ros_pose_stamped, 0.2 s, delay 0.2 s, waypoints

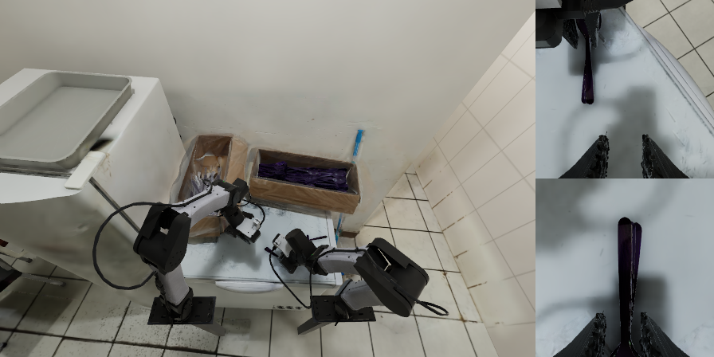R 184 -73 46, 29 44 -85, 80 -60 -4, 24. L 216 52 150, -34 -43 -84, -78 62 0, 23. Camera -116 12 940, 62 -3 -79, -1 -100 3
right_pose: {position: {x: 0.1840, y: -0.0731, z: 0.0463}, orientation: {x: -0.862, y: -0.426, z: -0.239, w: 0.140}}
right_gripper: {position: 0.0238}
left_pose: {position: {x: 0.2155, y: 0.0519, z: 0.1501}, orientation: {x: 0.417, y: -0.862, z: 0.124, w: 0.258}}
left_gripper: {position: 0.0231}

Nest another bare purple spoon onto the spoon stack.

right_pose: {position: {x: 0.1903, y: -0.0770, z: 0.0910}, orientation: {x: -0.863, y: -0.426, z: -0.236, w: 0.136}}
right_gripper: {position: 0.0359}
left_pose: {position: {x: 0.2155, y: 0.0519, z: 0.1504}, orientation: {x: 0.418, y: -0.863, z: 0.126, w: 0.255}}
left_gripper: {position: 0.0239}
